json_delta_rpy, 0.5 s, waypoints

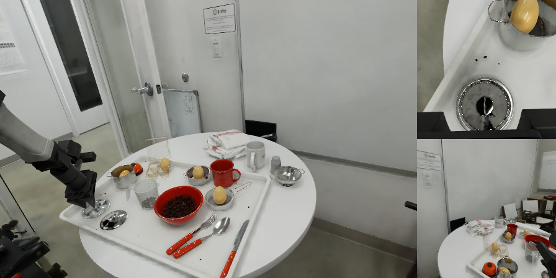R 332 229 51, 38 27 -89, 56 -83 -1, 28. Camera 46 -511 560, 74 51 -43, 52 -85 -12

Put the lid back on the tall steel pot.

{"arm": {"position": {"x": 29.3, "y": 21.8, "z": -9.3}, "rotation": {"roll": 2.3, "pitch": -3.5, "yaw": -0.8}}}
